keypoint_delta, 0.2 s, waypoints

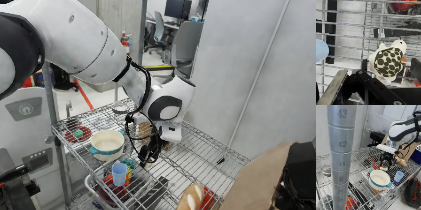R 31 544 529, -24 97 -3, 58 17 79, 70. Camera 563, 6 49 87, 99 -12 0

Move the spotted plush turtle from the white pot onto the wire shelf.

R500462493497499498503501504
